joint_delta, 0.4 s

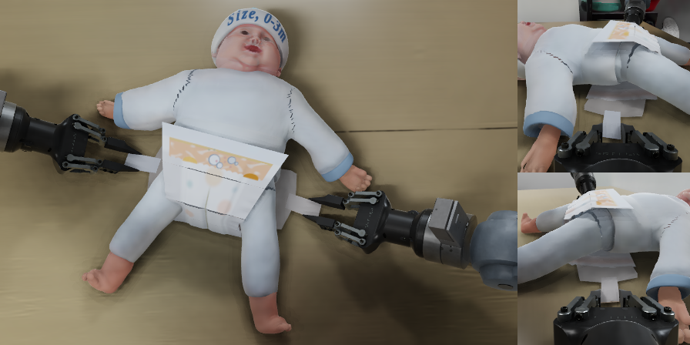R joints -160 -41 64 103 58 32 8, 364 -49 8, 35 82 -45, 92 -40 0, 25. L joints 168 47 -81 -43 -84 -46 78, 454 230 8, -13 -87 -47, -99 16 -1, 26. Camera 101 44 948, 33 -1 -94, -4 -100 0

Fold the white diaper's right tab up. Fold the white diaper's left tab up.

R565500488559533377509475 L399462570367642552348474
